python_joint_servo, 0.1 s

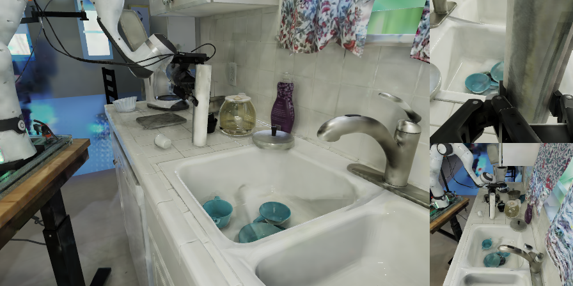R joints 45 29 -25 -114 -71 122 -49, 650 54 157, 47 -78 -42, -84 -54 6, 44. Camera 675 -878 367, 2 93 -36, 100 -2 0
arm.servo_j([0.789, 0.501, -0.428, -1.983, -1.236, 2.123, -0.853])
arm.gripper.move(0.044)

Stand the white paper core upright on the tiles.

arm.servo_j([0.789, 0.501, -0.428, -1.982, -1.237, 2.123, -0.851])
arm.gripper.move(0.004)
